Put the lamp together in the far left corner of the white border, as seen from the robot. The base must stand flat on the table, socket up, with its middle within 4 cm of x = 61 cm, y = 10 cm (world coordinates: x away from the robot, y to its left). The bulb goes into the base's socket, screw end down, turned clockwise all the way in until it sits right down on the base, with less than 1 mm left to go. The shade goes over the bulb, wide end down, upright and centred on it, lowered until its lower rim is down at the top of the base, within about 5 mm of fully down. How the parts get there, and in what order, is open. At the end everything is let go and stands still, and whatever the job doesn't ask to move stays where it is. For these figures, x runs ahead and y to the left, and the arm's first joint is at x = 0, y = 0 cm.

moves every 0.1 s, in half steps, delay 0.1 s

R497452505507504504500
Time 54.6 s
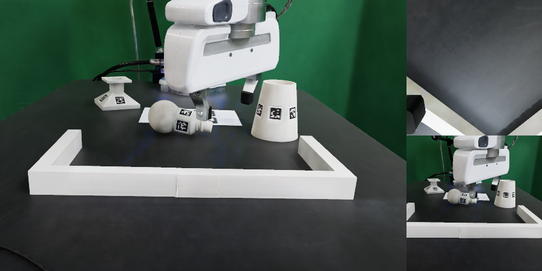C517 R509530381503600509565491575080e497404467

R495406508512506508500
R478402534517510511500
R463412554516510515500
R449436579517510518500
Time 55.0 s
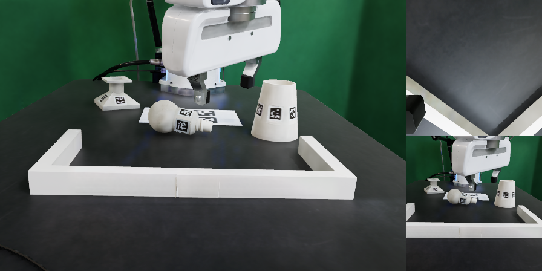C517 R508523383502599515567488573080e497401469

R457464574514508516500
R457476582514510516500
R454480587514510516500
R448476595515510517500
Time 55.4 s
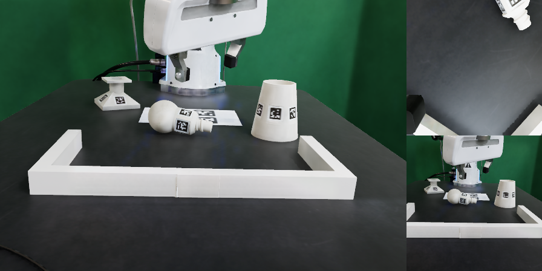C517 R501519392496597524571486569080e496397475

R458474580512508515500
R457470582512508515500
R455470585511508516500
R448470592514508519500
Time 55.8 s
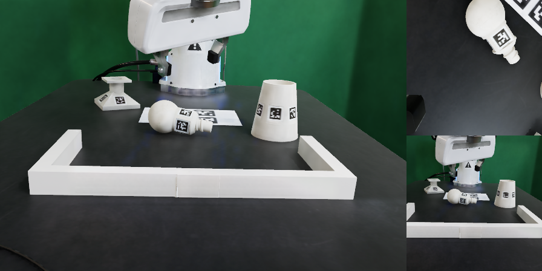C517 R495518402492595532574485565080e495394479

R456472579511508516500
R457472582512508515500
R455470585511508516500
R448470592512508518500
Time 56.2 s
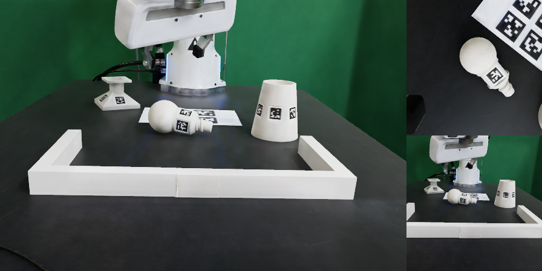C517 R488517413487591539578485561080e495392483

R456472579509506515500
R455472581509506515500
R451472583511508516500
R446472591511508519500
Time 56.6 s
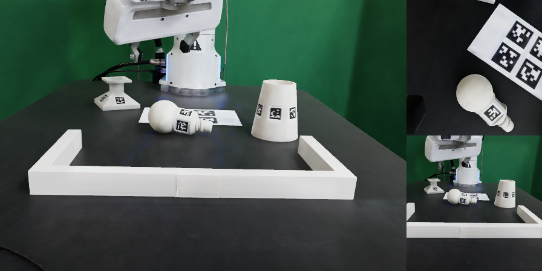C517 R482516423483587546581485558080e494390487

R455472578509508515500
R454472580507506514500
R451472583508506517500
R446472591510508518500
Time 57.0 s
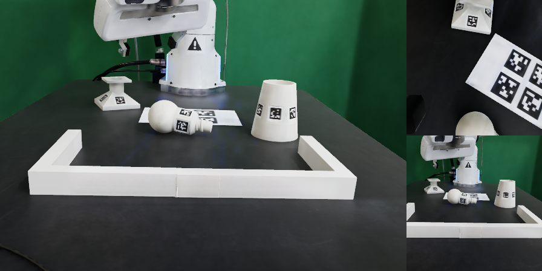C517 R475515433479582553583487554080e493388491

R455474578506506516500
R455482578508508517500
R453488581510508521500
R450494585514508523500
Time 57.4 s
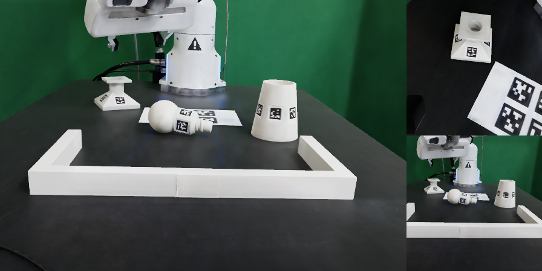C517 R468514444475576559586490550080e492387494

R460496569510506518500
R472510551509506515500
R481522533507504514500
R486530522507504514500
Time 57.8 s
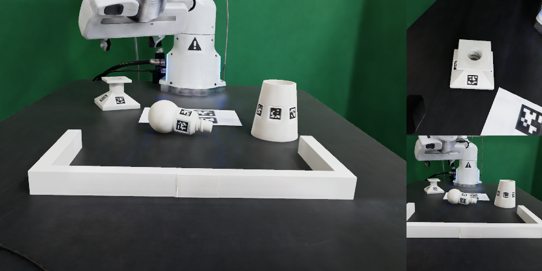C517 R463516453471570565588493547080e491387494

R487534516507502514500
R488536511507502514500
R488532504505502510500
R489528498503500509500
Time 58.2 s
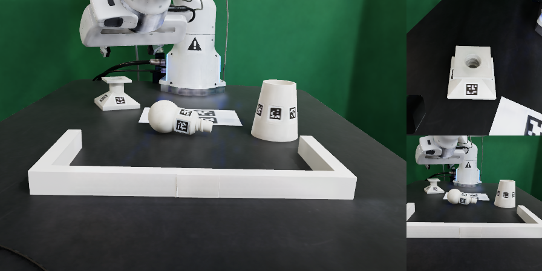C517 R462520456469566568589496545080e490388490

R489524495503500509500
R489524495502500511500
R489524495502500511500
R492518495502500508500
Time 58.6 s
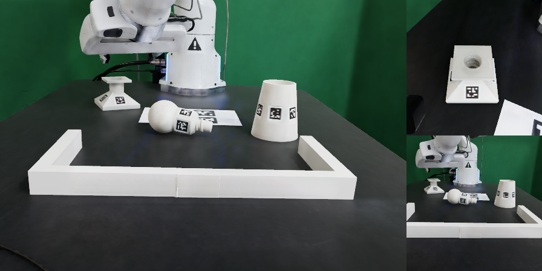C517 R461523457468564570590497544080e490390486

R493514493500498507500
R494508491
R494504491
R495502492
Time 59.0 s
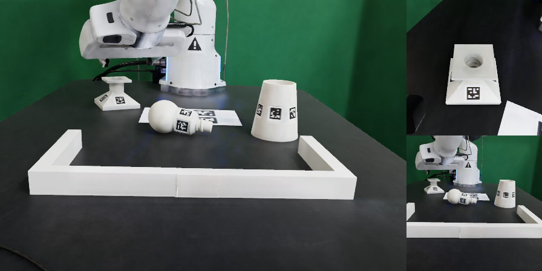C517 R461525457468562571590497543080e490391484

R495502492
R497504493
R499504494
R499504497
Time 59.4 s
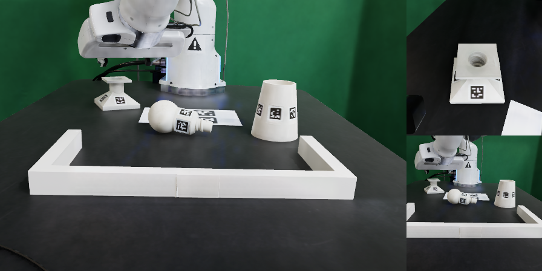C517 R460525456466562570590499544080e490391484

R501502498
hold
hold
hold
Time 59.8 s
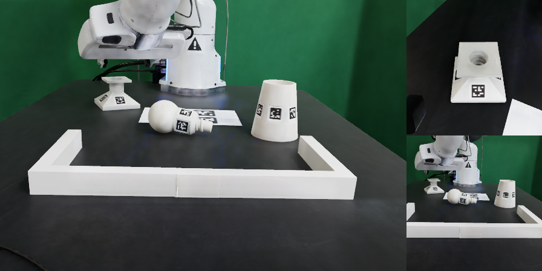C517 R460525456465562570590500544080e490392483

hold
R489512524
R479528548
R475530553
R471536567
R471536564
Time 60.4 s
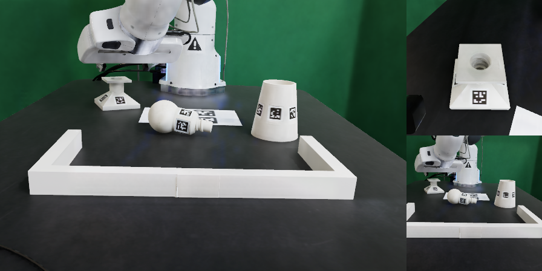C517 R458528460464562570589501546080e490392482

R473532561
R480524549
R484520544
R486518536
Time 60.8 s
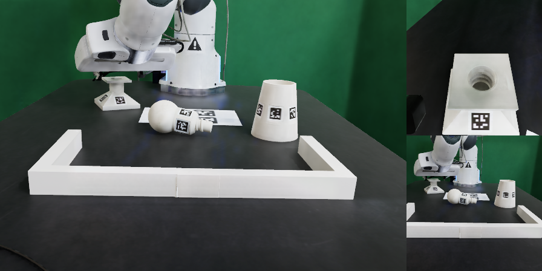C517 R455533467464561570589500545080e488394480

R487518535
R488516533
R489516531
R488514530
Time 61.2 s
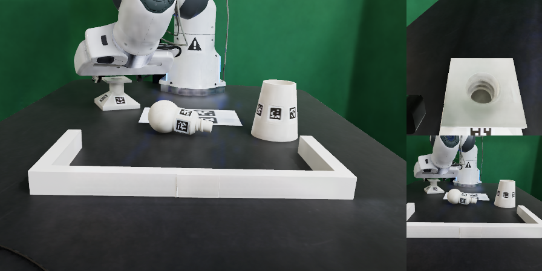C517 R454536469464561570589500546080e487394479

R488514530
R488512530
R491508525
R495506523
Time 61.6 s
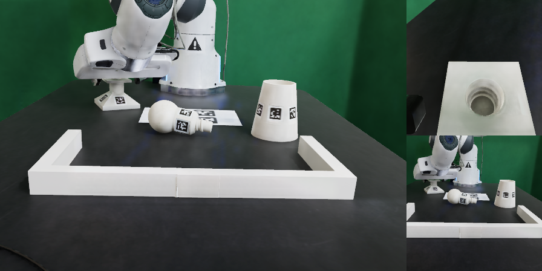C517 R452538472464561570589500546080e486395478

R495502518
R496500517
R496500517
R496500517
R497500515
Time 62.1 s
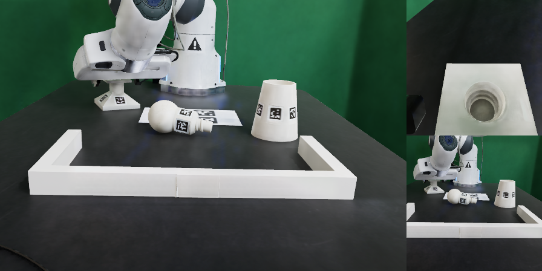C517 R452538472464561570589500545080e486396478

R498498511
R500496504
R500494500
R501494498
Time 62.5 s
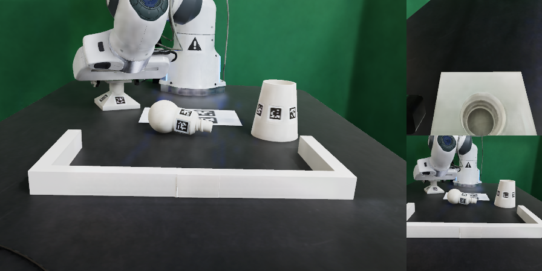C517 R451539474465562571590500544080e485396478

R502494497
R502494497
R501494498
R501494498
R501494498
R503496499
R502496501
hold
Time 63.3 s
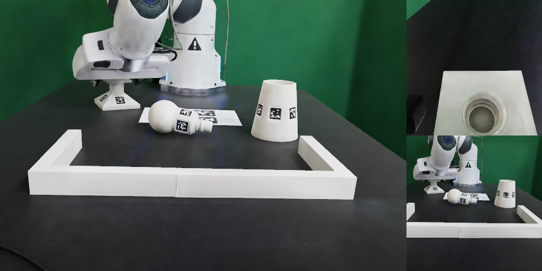C517 R452538474465562570590500544080e485395478

hold
hold
hold
hold
R500500500500498500460
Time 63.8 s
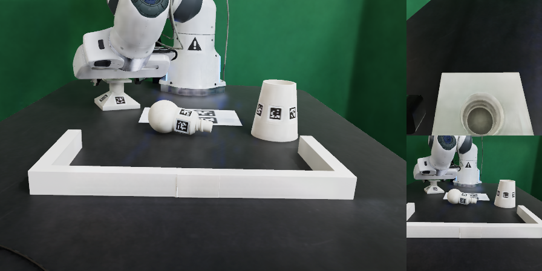C517 R452538474466562570590500544080e485395479

R500500500500498500460
R500500500500500500460
R503500499500500500460
R501500498500500500460
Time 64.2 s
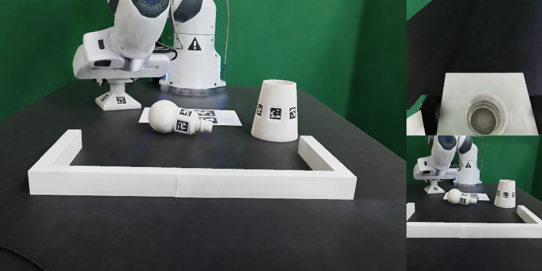C517 R452538474465562570589500545055e485395479

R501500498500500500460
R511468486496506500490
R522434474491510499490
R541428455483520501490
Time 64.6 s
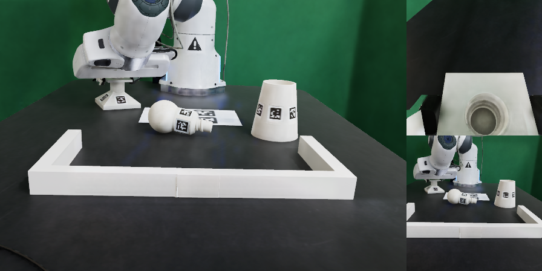C517 R452536473465563570590501544055e486393482

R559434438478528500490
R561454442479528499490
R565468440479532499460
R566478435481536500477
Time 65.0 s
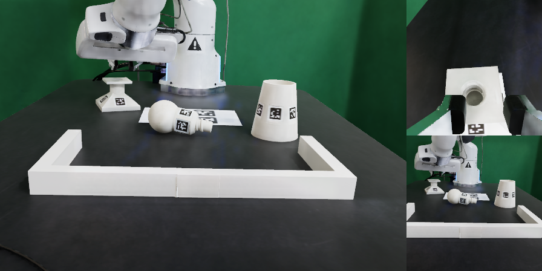C517 R458528465472570566594505534015e488389490

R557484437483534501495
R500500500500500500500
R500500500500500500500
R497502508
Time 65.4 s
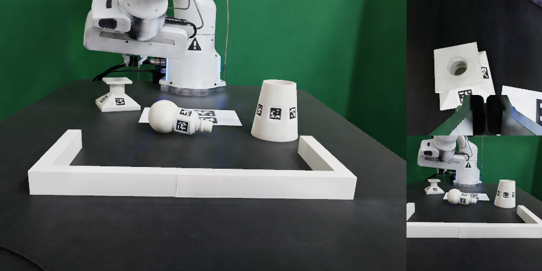C517 R463526460477575563596508525000e489387492

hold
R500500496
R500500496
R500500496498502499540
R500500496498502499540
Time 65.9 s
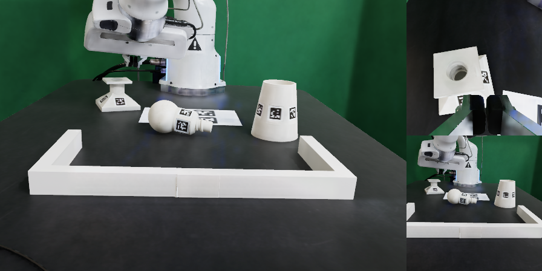C517 R463526461477574563596508526006e489387493

R500500496498502499540
R500502496498502499540
R499502497499502497535
R499502497501502498519
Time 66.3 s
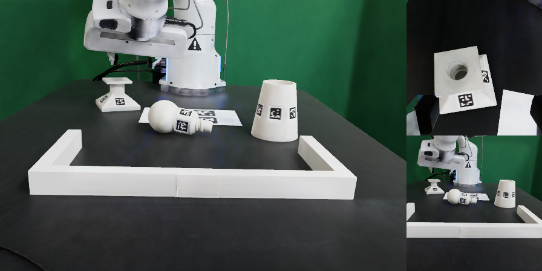C517 R463526461477574563596508526068e489387493

R499502497501502498506
hold
hold
hold
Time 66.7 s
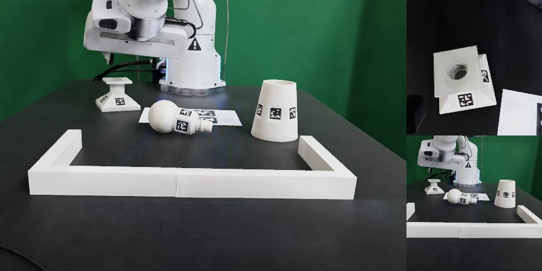C517 R463526461478575563597508525079e489387493

R482510503506490494500
R465520506514478490500
R453530515516474489500
R447542520517474492500
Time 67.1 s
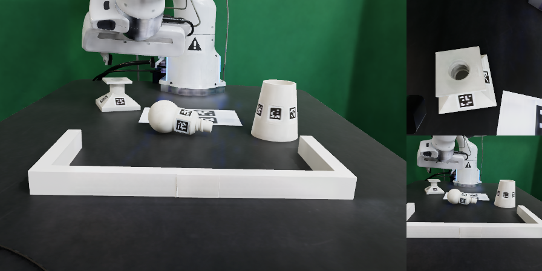C517 R462526461478574563596504529079e489387492

R452552526514480497500
R463556528509486501500
R473554528508488503500
R481540521505490503500
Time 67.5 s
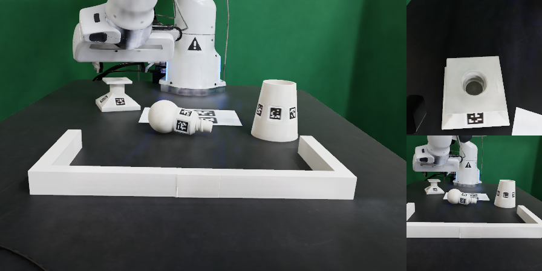C517 R456530465477573565594499535079e487389488

R485534519505492503500
R487530520502492504500
R487528520502492504500
R486528522502492504500
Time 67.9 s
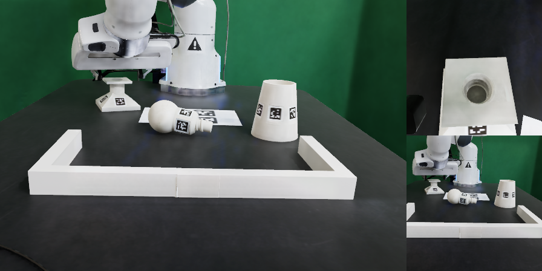C517 R455534466477572565593498536079e486391485

R487528525502494504500
R487530525502494504500
R488528523502494504500
R491524518502494504500
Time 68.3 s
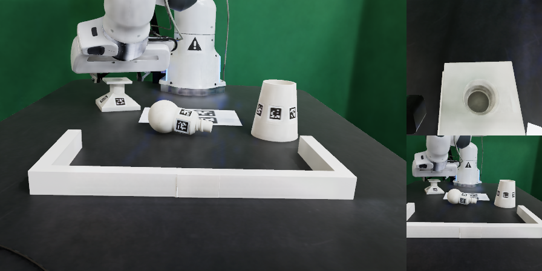C517 R454536468477572565593498536079e485392484

R493520515501494506500
R492516512501494506500
R494514510501494506500
R495514511503494507500
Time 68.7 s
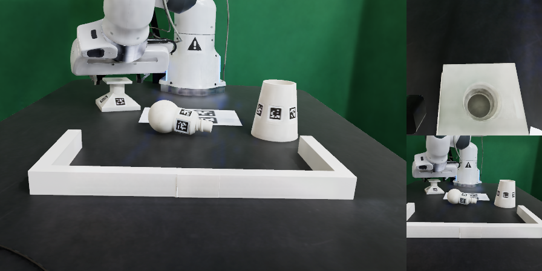C517 R454537469476572565593497537079e485392483

R496514509502496504500
R497512508
R498506503
hold
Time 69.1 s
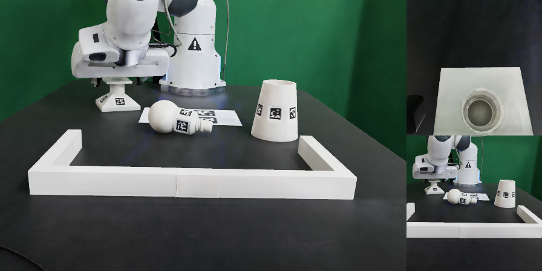C517 R453539470474571565592499538079e484393482

hold
R498496496
R499496497
R499496497
R500496496
R500496496
R500496496
R499496497
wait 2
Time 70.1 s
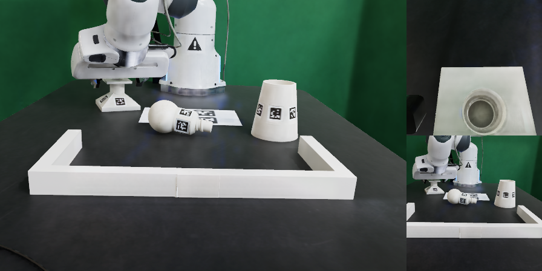C517 R453539470473571565592499539079e484394481

hold
R500498500500500500460
R500498500500500500460
R500498500500500500460
R502498501500500500460
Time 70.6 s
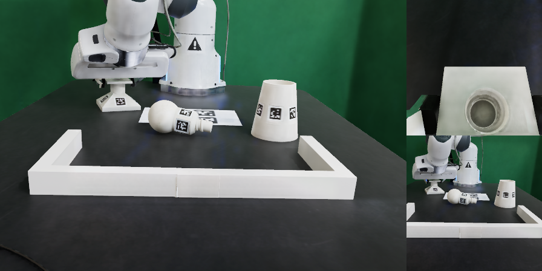C517 R453539470473571565592499539055e484394481

R502498501500500500460
R502498501500500500460
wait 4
R502454501497506501490
R502410501493510503490
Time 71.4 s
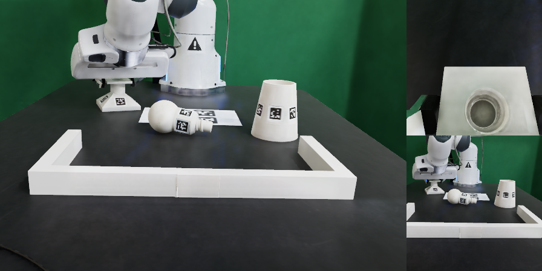C517 R453539470473571565592499539055e485393483

R518396483484524502490
R537398469476536501490
R558428454472540499490
R571458446474542500490
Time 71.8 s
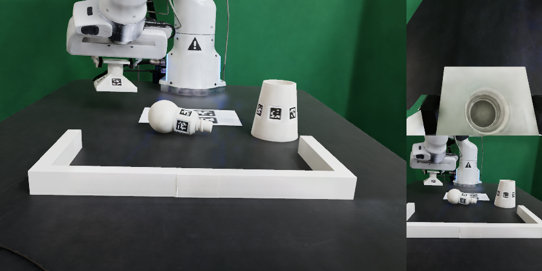C517 R453526466478575563596504528055e486387493

R571482448481534500490
R575496443486534500490
R572500432487536499490
R564500430487534499490
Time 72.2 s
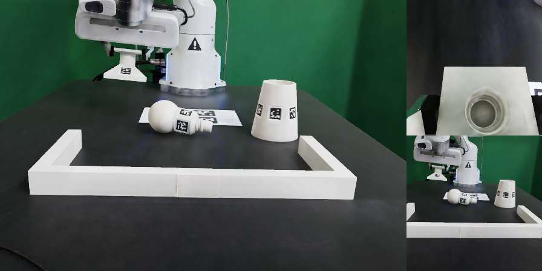C517 R462521459489582557599507510055e488385500

R563498424487536499490
R565500421487538499490
R560502425489536498490
R563504421491536496490
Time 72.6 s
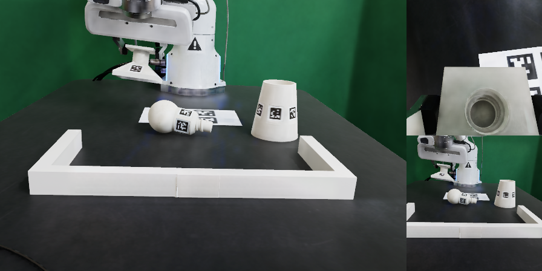C517 R471519449498586551599507492055e490385500

R567508417492540495490
R561512423493536496490
R564514420496538495490
R567518415496540495490
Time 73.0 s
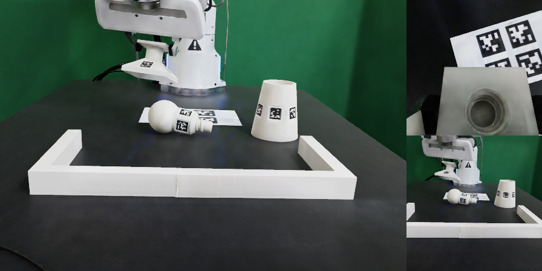C517 R479517440508589545596505474055e491385499

R562520419497536493490
R564520415499536494490
R568520413498540492490
R563520417500536493490
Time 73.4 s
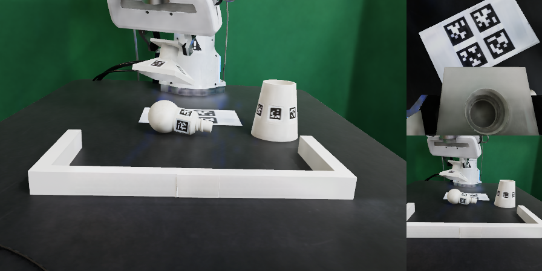C517 R487515431517590539590502457055e492386496

R565518414501538491490
R569518411501540491490
R565520418501538491490
R567520415502538489490
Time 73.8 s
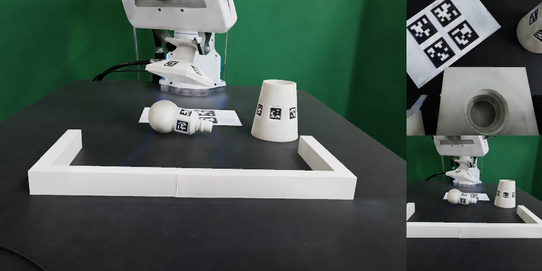C517 R495514421526590533581498441055e493388492

R569520411503540488490
R565522418503536488490
R567522415505538489490
R570522410506540487490
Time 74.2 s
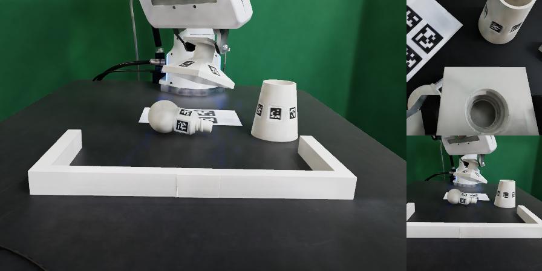C517 R503513411536589527569495427055e494389487

R566522416506536487490
R569522411507536485490
R572522411508538484490
R567522415507536485490
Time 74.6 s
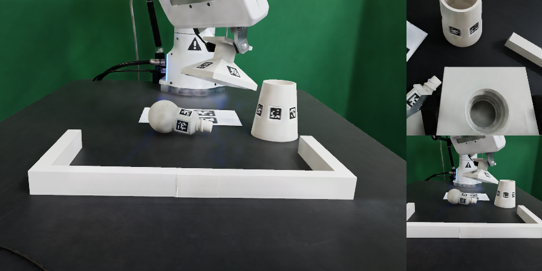C517 R511511401545587521554493416055e495392483

R568524413508538484490
R573524409511540483490
R565526418511536483490
R559548424512538481490
